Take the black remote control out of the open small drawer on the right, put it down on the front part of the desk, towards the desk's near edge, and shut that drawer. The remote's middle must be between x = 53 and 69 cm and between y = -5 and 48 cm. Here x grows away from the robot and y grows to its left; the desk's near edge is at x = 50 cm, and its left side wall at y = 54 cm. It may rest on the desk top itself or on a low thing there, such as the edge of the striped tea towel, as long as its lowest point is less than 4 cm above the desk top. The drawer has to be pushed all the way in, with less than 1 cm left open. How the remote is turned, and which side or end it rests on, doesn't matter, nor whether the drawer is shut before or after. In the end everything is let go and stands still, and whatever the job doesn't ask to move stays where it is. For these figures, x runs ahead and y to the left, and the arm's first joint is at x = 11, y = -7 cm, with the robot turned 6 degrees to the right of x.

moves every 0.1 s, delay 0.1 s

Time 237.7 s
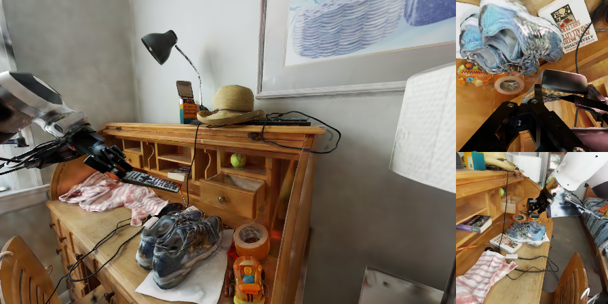C511 R417545376565574517483492598050e340431276

R460505502500502494490
R467503501500502494490
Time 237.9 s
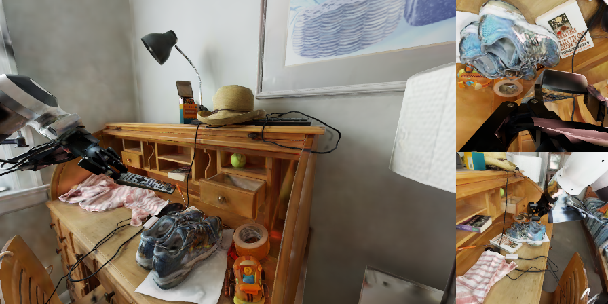C511 R412547377565574517483493598050e339431276

R467504502500502493490
R467506503500502493490
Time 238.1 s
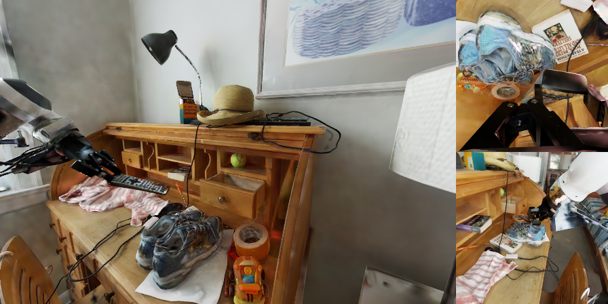C511 R407548378565574517482493598050e339431277

R463510505500502493490
R470509505500502494490
